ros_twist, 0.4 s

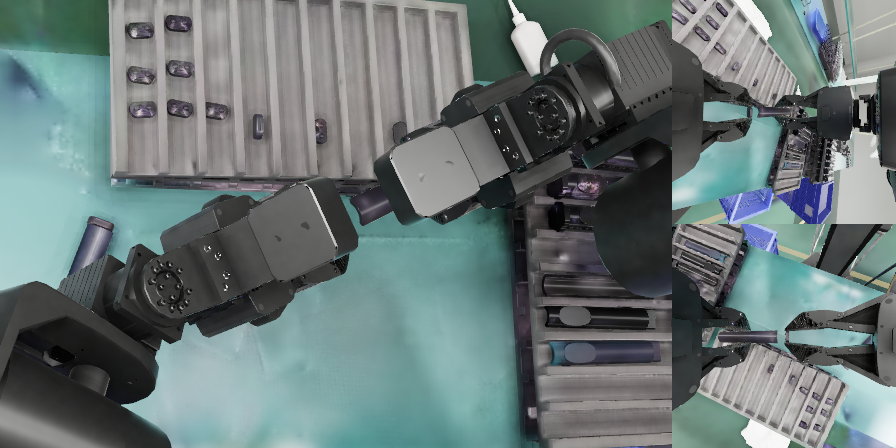R 296 -125 106, 0 1 -100, 91 40 0, 20. L 261 -46 105, 31 -77 -55, -93 -38 0, 20. Camera 146 199 748, 16 -36 -92, -6 -93 35

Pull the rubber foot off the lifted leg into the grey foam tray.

right_twist: {linear: {x: 0.014, y: -0.024, z: -0.003}, angular: {x: 0.00, y: 0.00, z: -0.03}}
right_gripper: {position: 0.000}
left_twist: {linear: {x: -0.005, y: 0.022, z: -0.004}, angular: {x: 0.01, y: 0.00, z: 0.01}}
left_gripper: {position: 0.014}
